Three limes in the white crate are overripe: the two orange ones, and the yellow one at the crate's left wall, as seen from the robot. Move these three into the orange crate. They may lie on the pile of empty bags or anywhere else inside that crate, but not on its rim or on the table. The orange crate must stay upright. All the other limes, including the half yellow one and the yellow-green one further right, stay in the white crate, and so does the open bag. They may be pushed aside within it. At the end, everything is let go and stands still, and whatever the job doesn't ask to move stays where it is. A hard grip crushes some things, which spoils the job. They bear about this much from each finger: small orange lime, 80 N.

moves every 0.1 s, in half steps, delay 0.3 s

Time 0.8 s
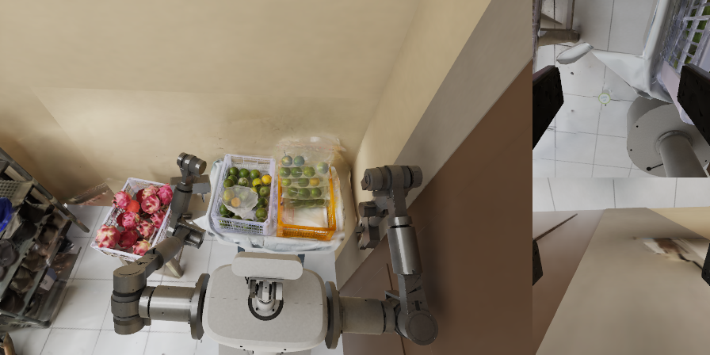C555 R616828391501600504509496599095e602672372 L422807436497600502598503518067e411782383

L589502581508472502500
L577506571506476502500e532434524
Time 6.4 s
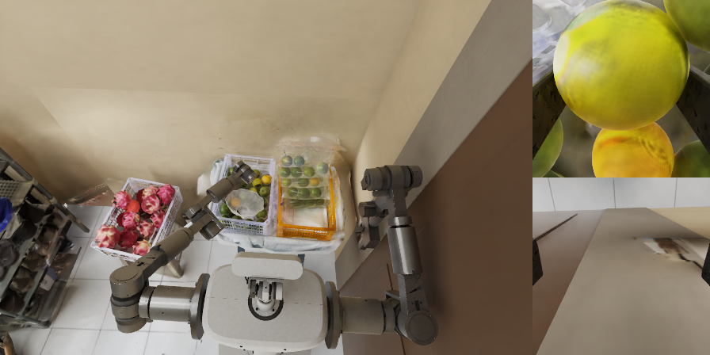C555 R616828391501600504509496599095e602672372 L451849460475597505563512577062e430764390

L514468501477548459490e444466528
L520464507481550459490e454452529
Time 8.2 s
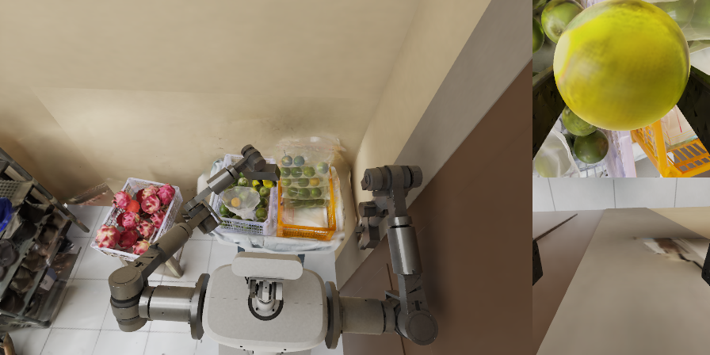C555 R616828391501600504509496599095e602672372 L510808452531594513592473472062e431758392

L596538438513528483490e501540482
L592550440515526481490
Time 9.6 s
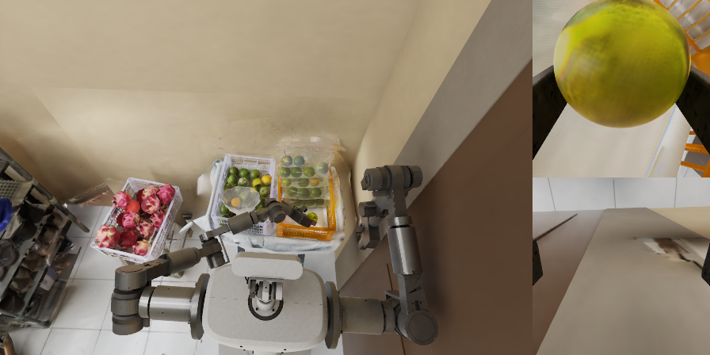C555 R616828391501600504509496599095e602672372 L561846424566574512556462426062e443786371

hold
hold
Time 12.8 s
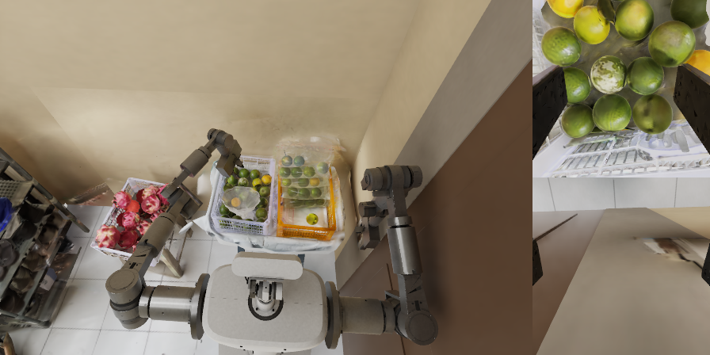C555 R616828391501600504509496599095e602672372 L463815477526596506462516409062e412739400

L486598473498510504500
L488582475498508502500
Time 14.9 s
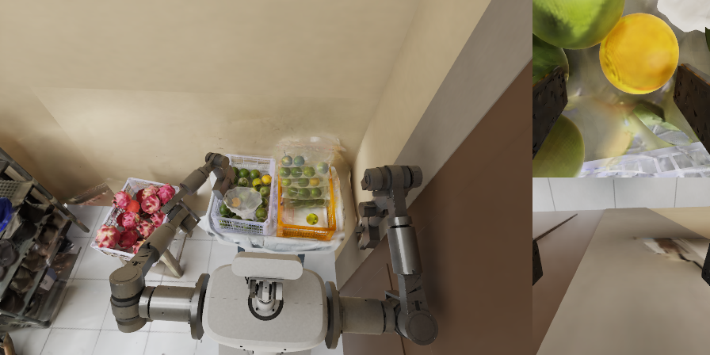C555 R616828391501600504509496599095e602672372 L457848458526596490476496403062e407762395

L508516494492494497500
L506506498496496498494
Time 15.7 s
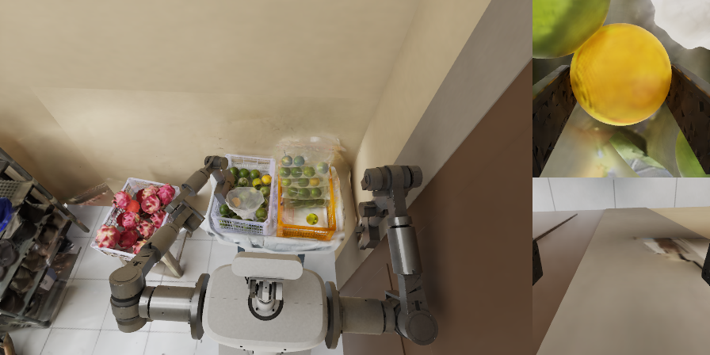C555 R616828391501600504509496599095e602672372 L459853455531594485483490402051e411761395

L500500498500500500494
L500500500500500500504
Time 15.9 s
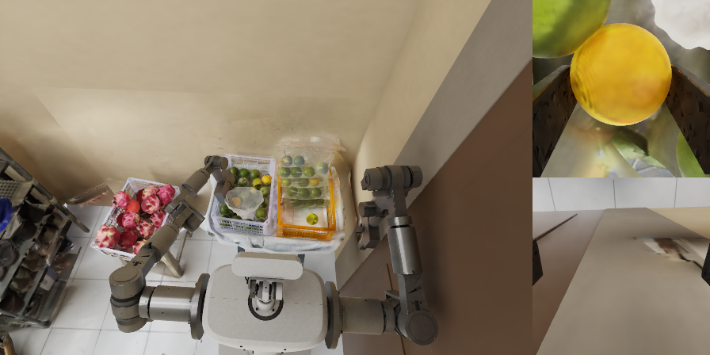C555 R616828391501600504509496599095e602672372 L459852455531594485483490402051e411761395

hold
hold
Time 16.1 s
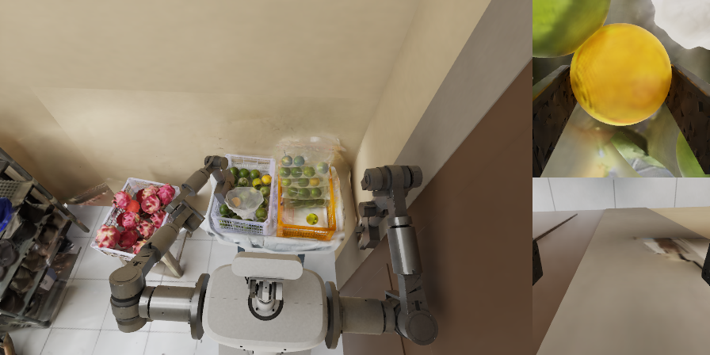C555 R616828391501600504509496599095e602672372 L459852455531594485483490402051e411761395

hold
hold
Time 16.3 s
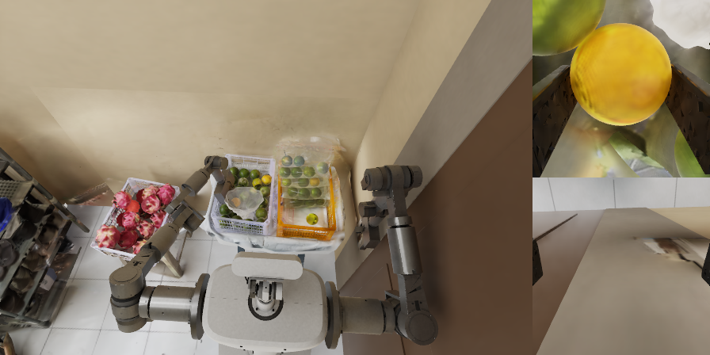C555 R616828391501600504509496599095e602672372 L459853455531594485483490402051e410761395

L496486500
L494470502502502502500
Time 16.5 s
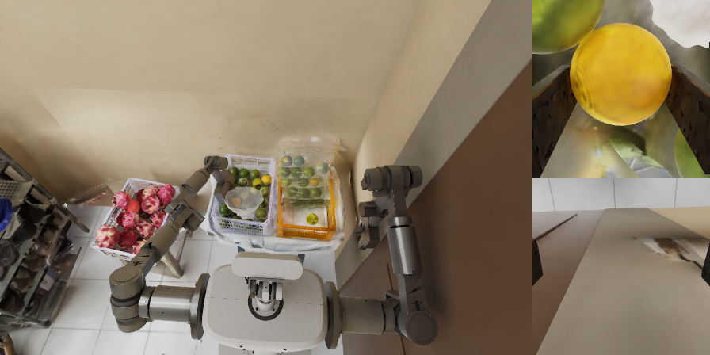C555 R616828391501600504509496599095e602672372 L459853455531594485483490402051e410761395

L487464513506504506500
L485462521508504505500
L490448537512506507500
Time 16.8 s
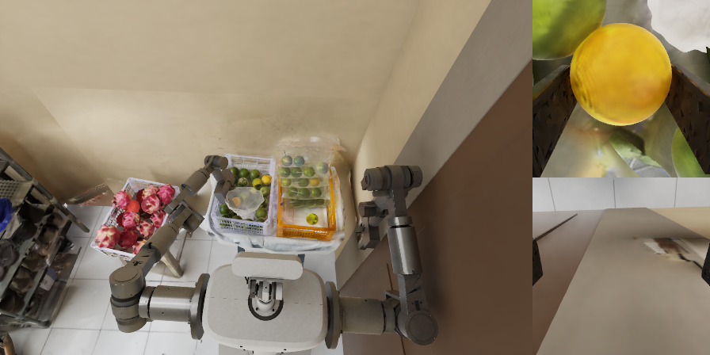C555 R616828391501600504509496599095e602672372 L459849455531594486483491402051e409762395

L495436552515508509500
L516414557514506503500
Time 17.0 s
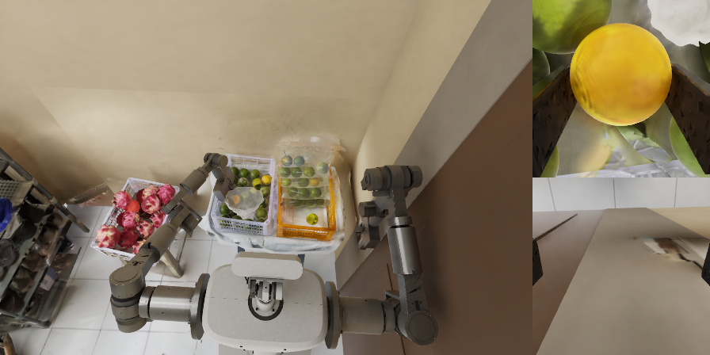C555 R616828391501600504509496599095e602672372 L457846457528595488481493402051e407761395

L535398554514504497500
L551394547512504493500
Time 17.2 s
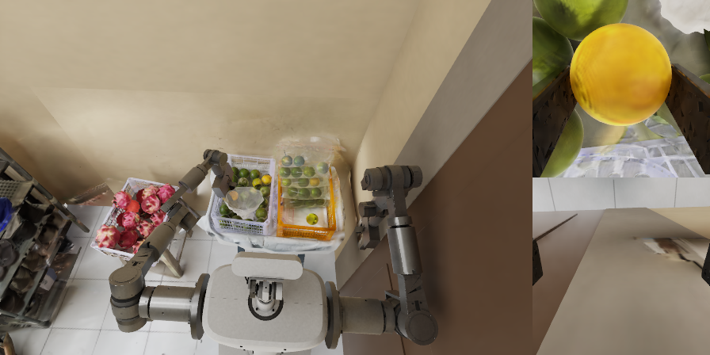C555 R616828391501600504509496599095e602672372 L456839462524597492478498402051e408756397

L558396538509502489500
L577414513505494490500e528468500
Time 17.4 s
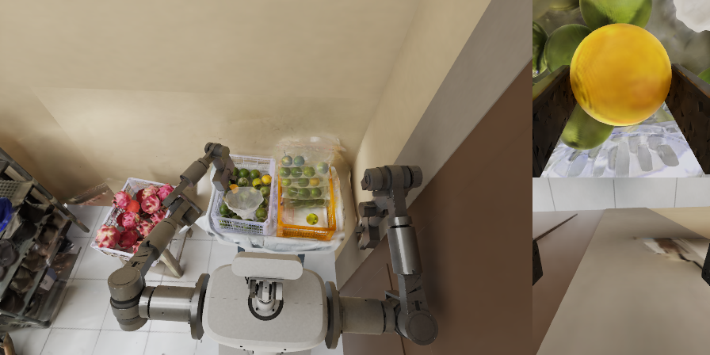C555 R616828391501600504509496599095e602672372 L459828468525597497477503403051e412748398

L590432490501490490500
L600458464497486490500
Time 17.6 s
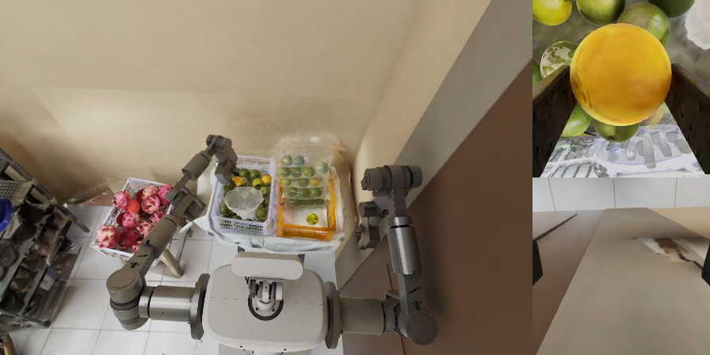C555 R616828391501600504509496599095e602672372 L465818472528596500476507403051e416741399

L605478447496482492500
L600500438494482494500
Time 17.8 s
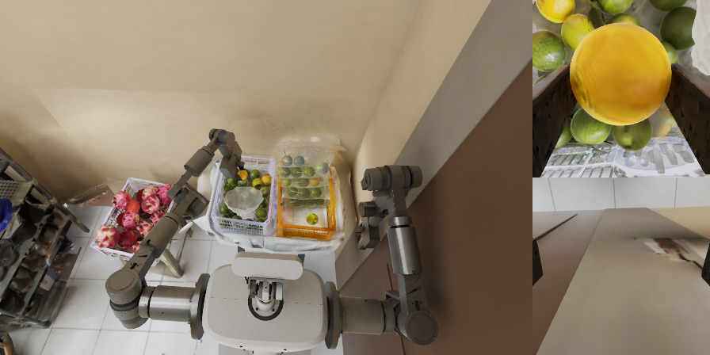C555 R616828391501600504509496599095e602672372 L475810472532595502481509402051e418740399

L600508432492482495500
L598516428490482495500
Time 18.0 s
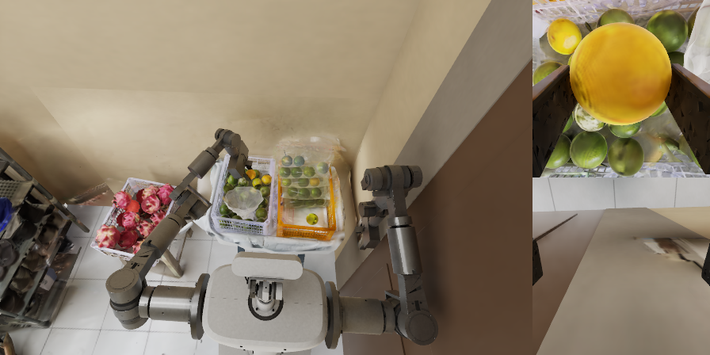C555 R616828391501600504509496599095e602672372 L486807467535594503489507401051e421744398

L596520428490482495500
L594528428492482493500
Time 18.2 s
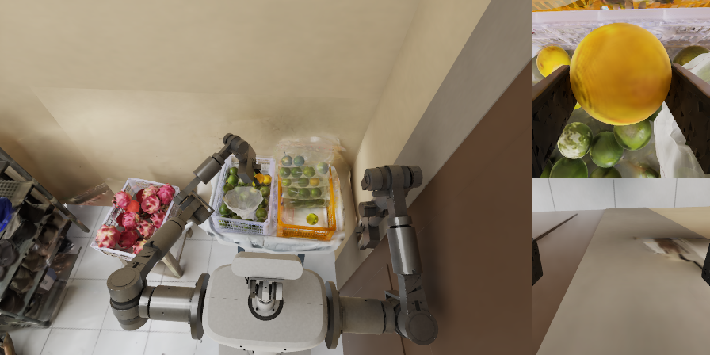C555 R616828391501600504509496599095e602672372 L497807460537593503497504400051e424750396

L596534426492482493500
L592544428492482495500e527542476
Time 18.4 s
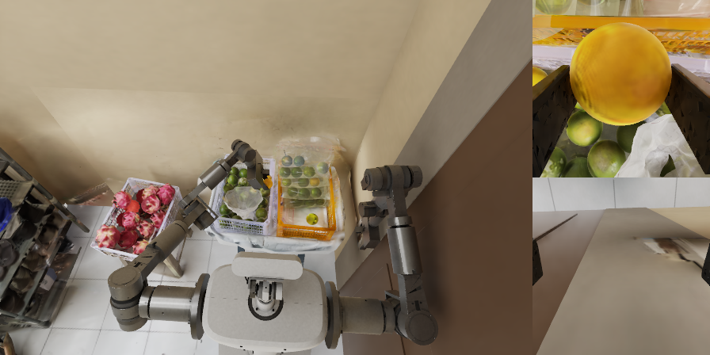C555 R616828391501600504509496599095e602672372 L507809452539592502504500400051e428755393

L590552430494482492500e523538477
L580566437494484492500
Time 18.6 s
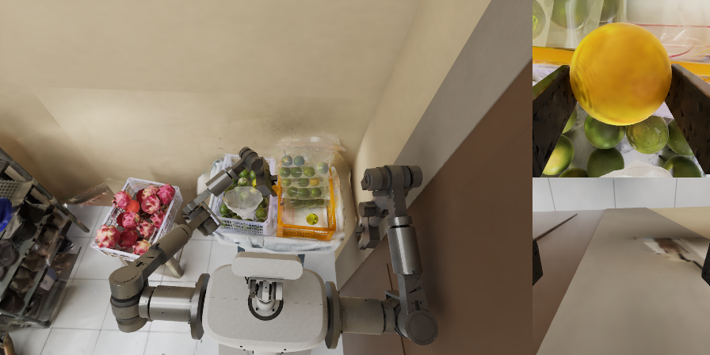C555 R616828391501600504509496599095e602672372 L517813444541591502512497401051e432761391

L574578439494486492500
L567580450496490494500
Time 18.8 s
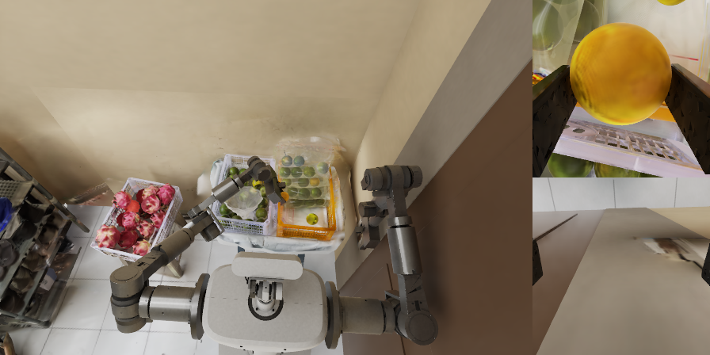C555 R616828391501600504509496599095e602672372 L527818437543590503519494402051e435766388

L554580461496490496500
L542566473496492496500e517520479
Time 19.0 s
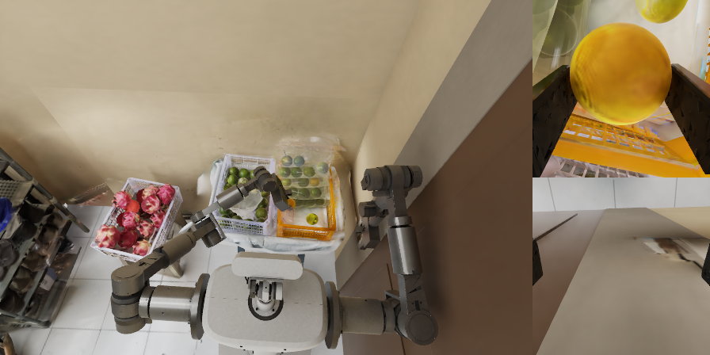C555 R616828391501600504509496599095e602672372 L535826431546589503524491403051e438771384

L531558482e513510487
L518538493500498498500
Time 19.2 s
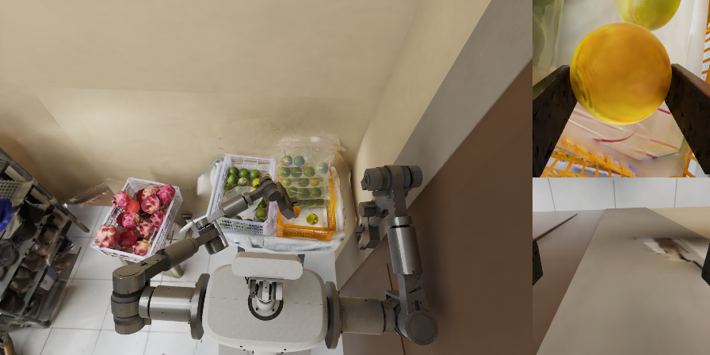C555 R616828391501600504509496599095e602672372 L541834427547588504527490404051e441775380

L510522495
L506512498500498500514
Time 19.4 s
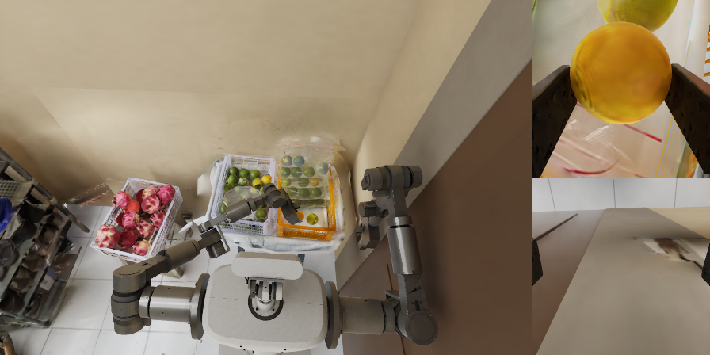C555 R616828391501600504509496599095e602672372 L544839425548588503528488405051e442777378

L502504500498498500509
hold
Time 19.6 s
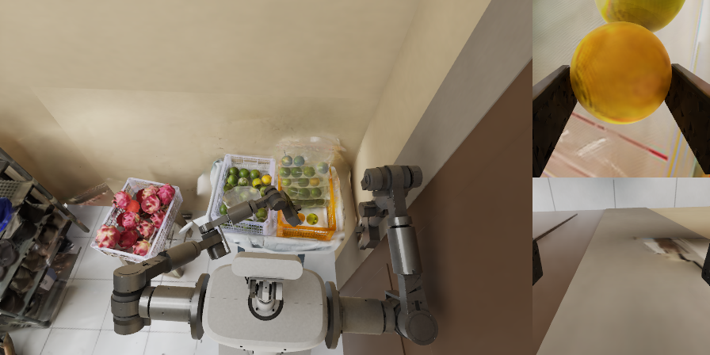C555 R616828391501600504509496599095e602672372 L546843424548587504529488405051e443778377

hold
hold
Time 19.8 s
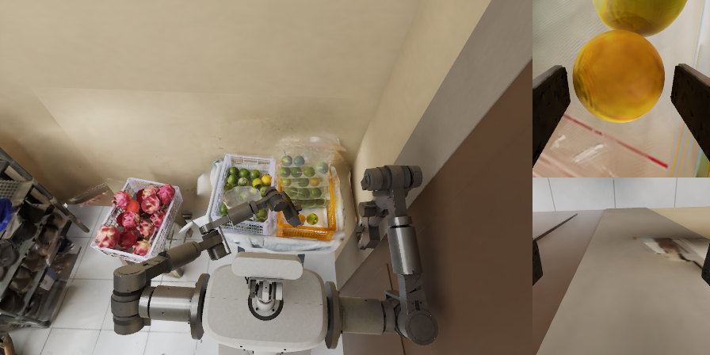C555 R616828391501600504509496599095e602672372 L546844424548588504530488405061e443778377

hold
hold
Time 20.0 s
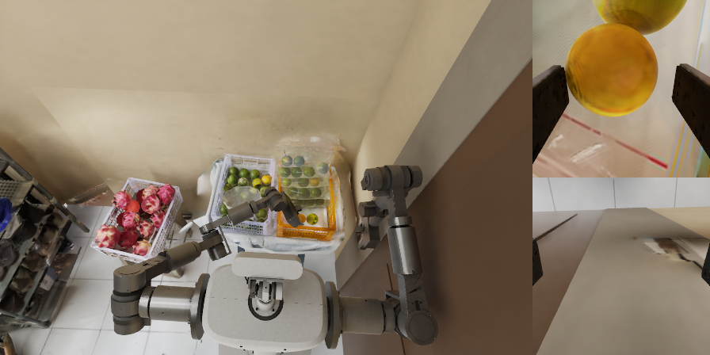C555 R616828391501600504509496599095e602672372 L546844424548588503530487405060e444778377

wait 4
L494482502
L486466507502500500500
L473440522506500498500
L462420534506500498500
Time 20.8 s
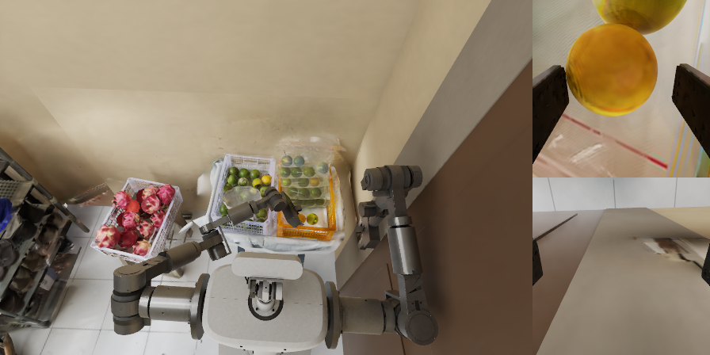C555 R616828391501600504509496599095e602672372 L546842424548587503529487405060e443778377

L451416555508500498500
L446418567510500495500
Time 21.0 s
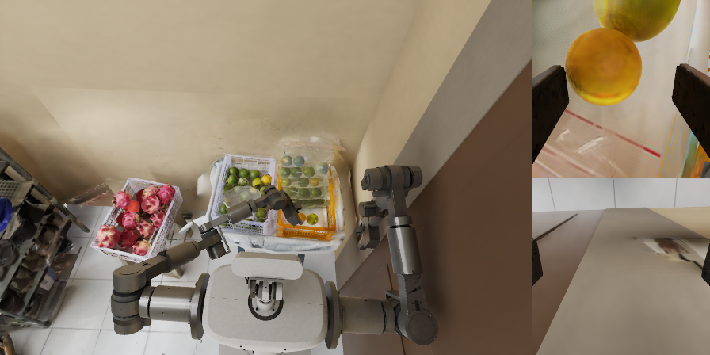C555 R616828391501600504509496599095e602672372 L544836426549587505529489405060e440777379

L439436582512498495500
L439454590512498495500
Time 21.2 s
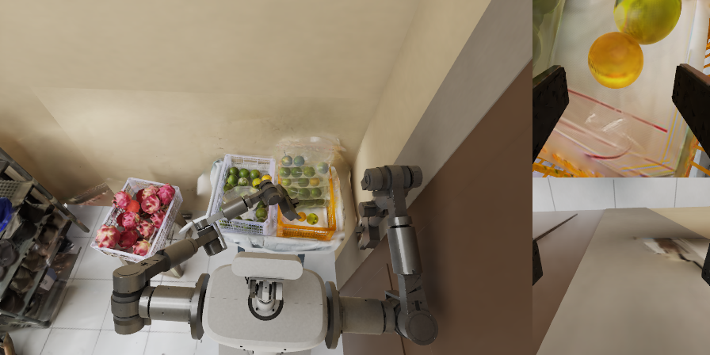C555 R616828391501600504509496599095e602672372 L540830429550586506529490405060e437775382

L434470598512500495500e446464533
L434480600512500495500e448464531
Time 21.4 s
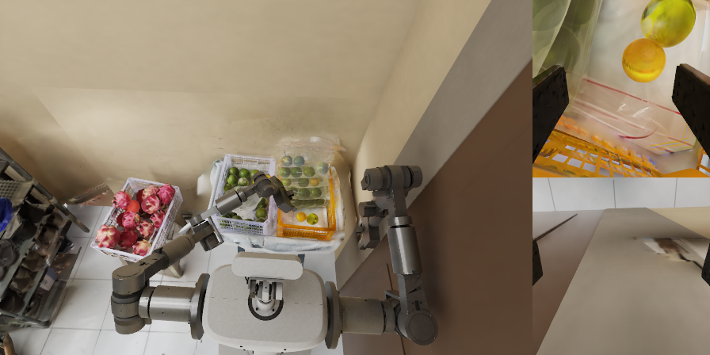C555 R616828391501600504509496599095e602672372 L533820439552585511529495404060e431772386

L434492600512498495500
L434498602512498493500
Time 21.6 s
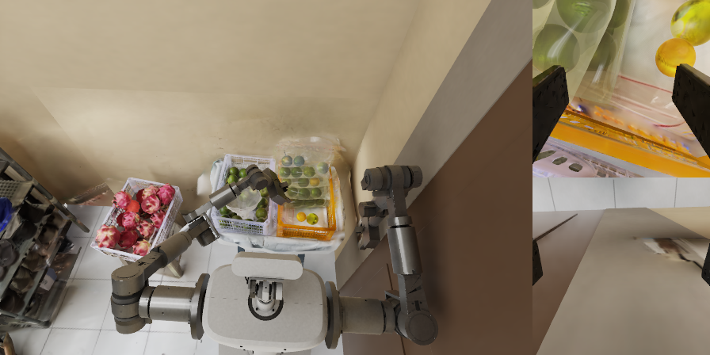C555 R616828391501600504509496599095e602672372 L526816449554583514528498404060e426768389

L436506602512498493500
L436510602512498495500
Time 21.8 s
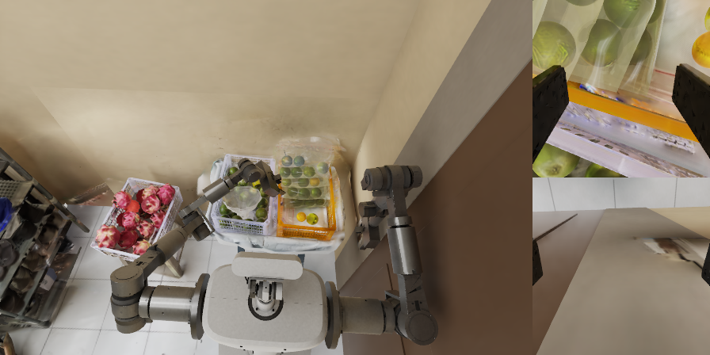C555 R616828391501600504509496599095e602672372 L519816460555582518529502404060e421765392

L440518596514500497500
L444522592514500497500
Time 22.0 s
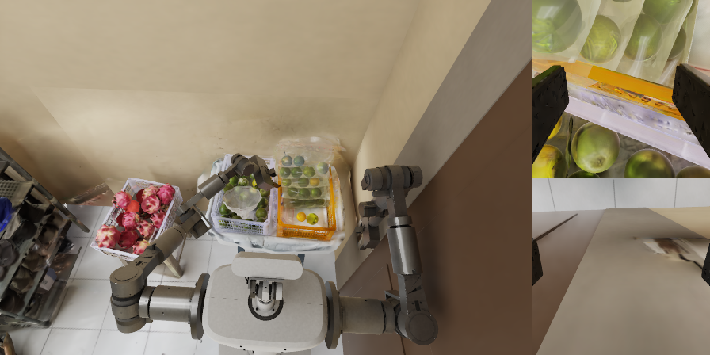C555 R616828391501600504509496599095e602672372 L512816471557579522529506404060e419762393

L460534569514500497500
L477538548516500499500
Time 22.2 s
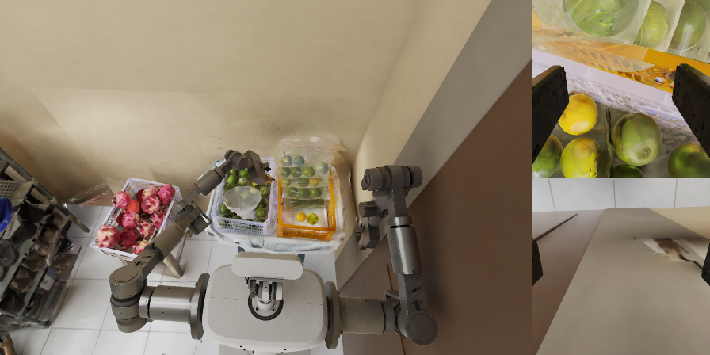C555 R616828391501600504509496599095e602672372 L505818482557578526528511405060e419758395

L488562527518502501500
L497576512520502503500
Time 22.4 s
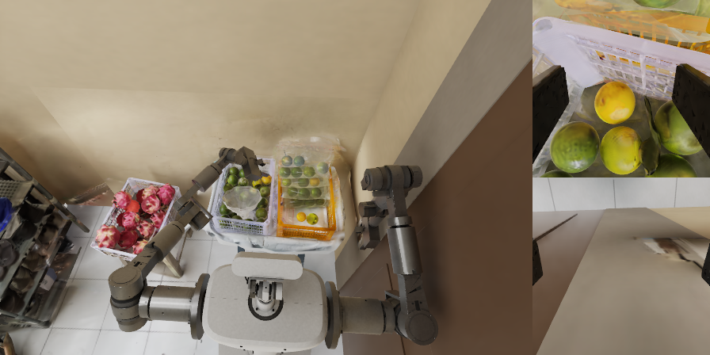C555 R616828391501600504509496599095e602672372 L500821490558575530528516406060e420755395

L500578504516500503500
L502568500510500503500
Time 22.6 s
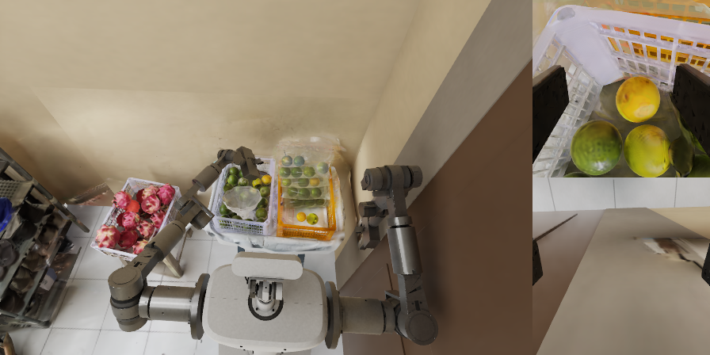C555 R616828391501600504509496599095e602672372 L499827494558573535528523407060e421758394

L504548498506500502500
L504530498
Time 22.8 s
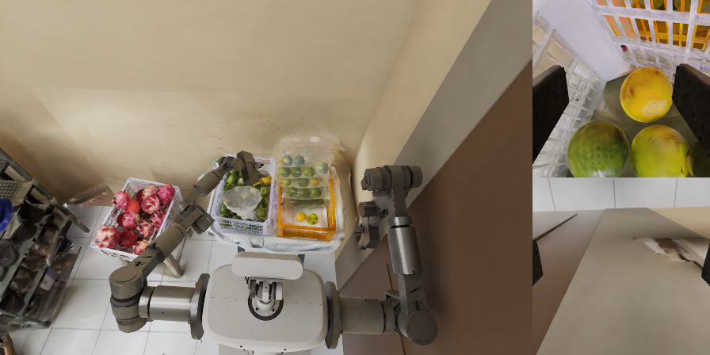C555 R616828391501600504509496599095e602672372 L499836494558571540527529408060e421762393

L502514500
L502504500
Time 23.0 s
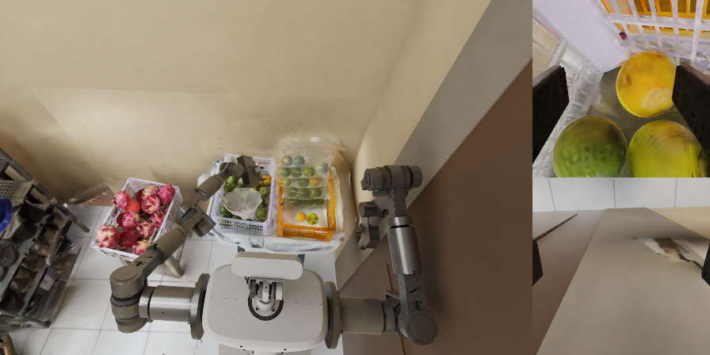C555 R616828391501600504509496599095e602672372 L499841494557571542527532409060e423764392

Le490508501
Le488510499
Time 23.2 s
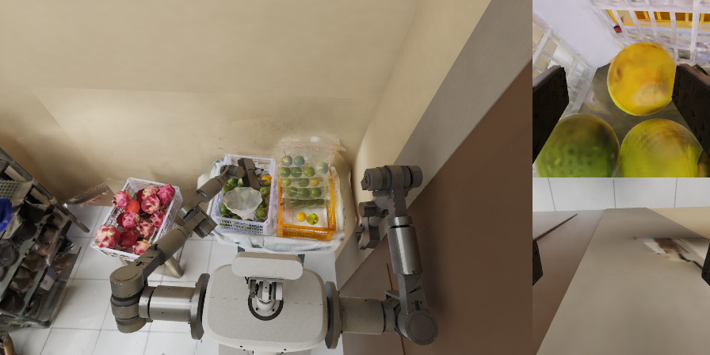C555 R616828391501600504509496599095e602672372 L498844494557571542527532409060e424764391

Le488510499
Le488512499
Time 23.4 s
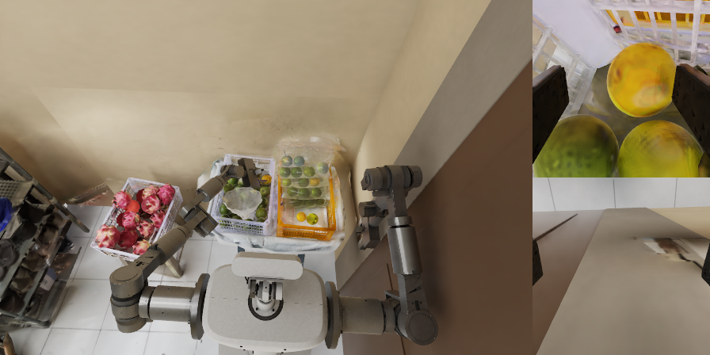C555 R616828391501600504509496599095e602672372 L499843494557571542527532409060e425763391

Le488512499
L506514494502498502500e490526493
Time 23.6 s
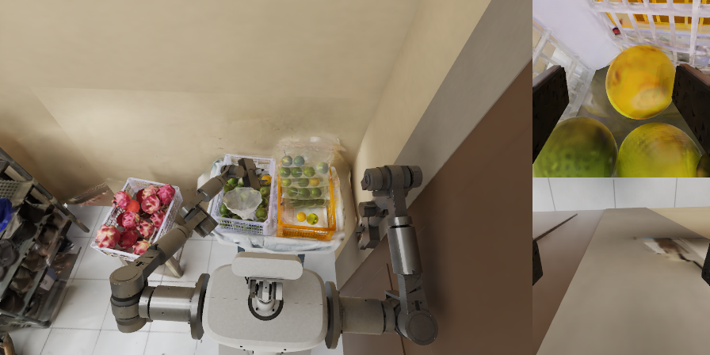C555 R616828391501600504509496599095e602672372 L499843494557571542527532409060e425763391

L509526489e489536487
L509538489504498502500
L512532497506498500500
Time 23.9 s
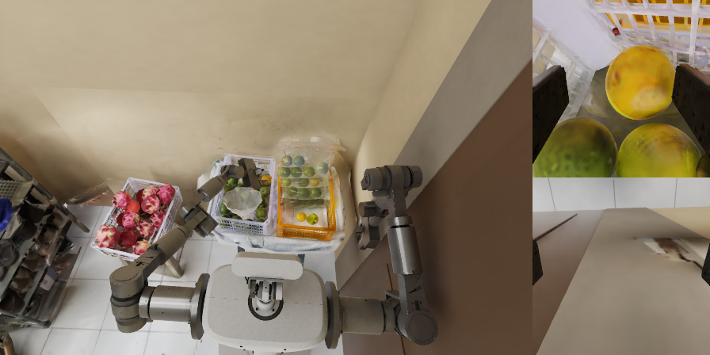C555 R616828391501600504509496599095e602672372 L500843494557570543528533410060e424765391

L508526502506498502500
L510518503504498502500
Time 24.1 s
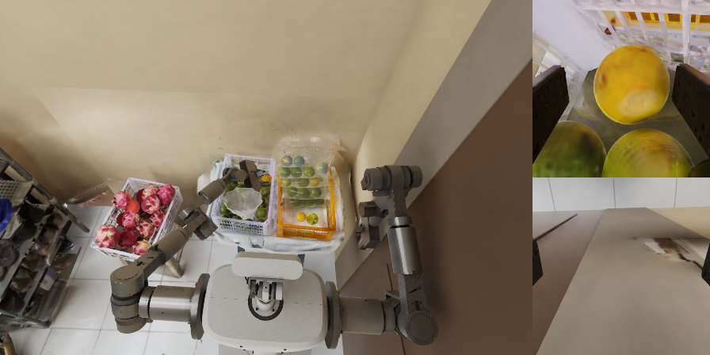C555 R616828391501600504509496599095e602672372 L500847493555570545529534411060e425767390

L504512502502500500492
L504502500500500498492e500500500
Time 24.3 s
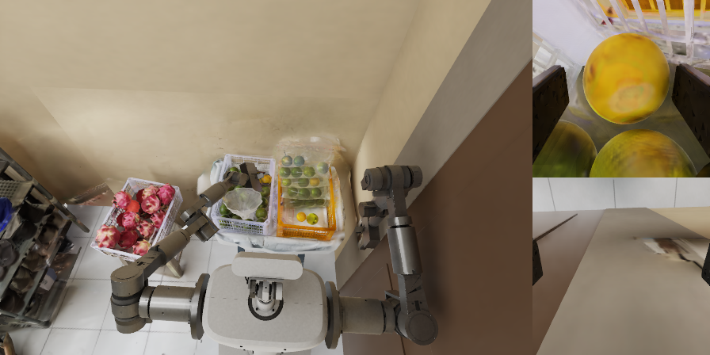C555 R616828391501600504509496599095e602672372 L501850493555569546529536411060e427767389

L502500500500500500484e492508500
L500500500500500500484e490510499
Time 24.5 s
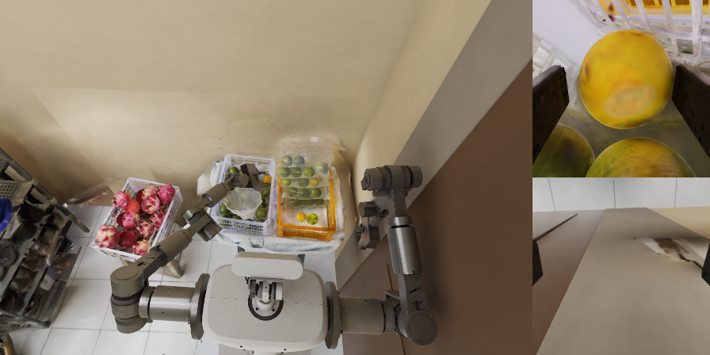C555 R616828391501600504509496599095e602672372 L503851493555569547528538412056e429766389

L500500500500500500484e488514499
L500500500500500500492e490512499
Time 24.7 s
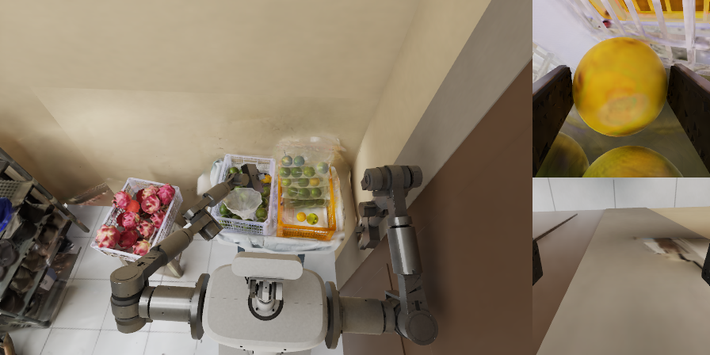C555 R616828391501600504509496599095e602672372 L503851493555569547529537412053e430765389

L500500500500500500492e490512499
L500500500500500500492e490510499
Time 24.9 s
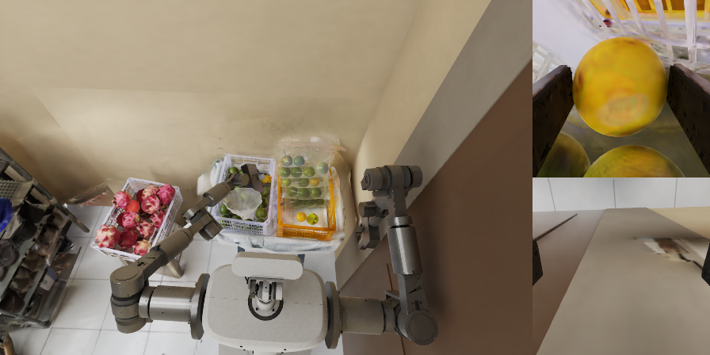C555 R616828391501600504509496599095e602672372 L503851493555569547529538412053e430765389

Le490512499
Le490512499
